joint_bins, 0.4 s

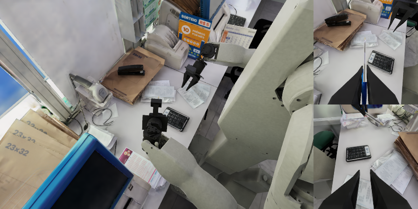R joints 23 -30 4 121 9 -19 68, 337 -122 121, 14 79 -60, 98 -17 0, 26. L joints -21 18 -2 -126 -20 32 67, 375 109 155, 33 -71 -63, -91 -42 -1, 9. Camera 189 415 843, 27 -44 -86, -86 -51 -1

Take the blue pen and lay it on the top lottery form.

167 133 116 138 132 135 100 75 109 113 144 118 128 136 108 0
